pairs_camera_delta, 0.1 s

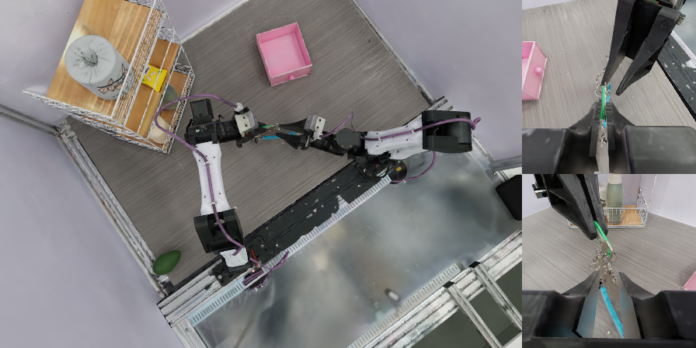R 63 -134 1037, -95 -31 0, 31 -95 11, 25. L 4 -137 1000, 93 -22 28, 27 95 -14, 3. Camera 1181, 0 -11 -99

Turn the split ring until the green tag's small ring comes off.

R: position x=+2 y=-1 z=+4 rotation rx=-0.1 ry=+0.6 rz=+0.2 grip=+1 | L: position x=+0 y=+0 z=+0 rotation rx=+0.1 ry=+0.2 rz=+0.0 grip=-3
